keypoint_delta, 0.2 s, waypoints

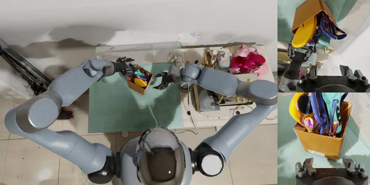R 86 1198 434, -61 79 11, 20 2 98, 73. L -30 998 465, 64 65 40, -44 -11 89, 54. Camera 1267, -1 96 29, 100 1 0

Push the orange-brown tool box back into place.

R527461498502502508502499499 L500500500498500504502501496
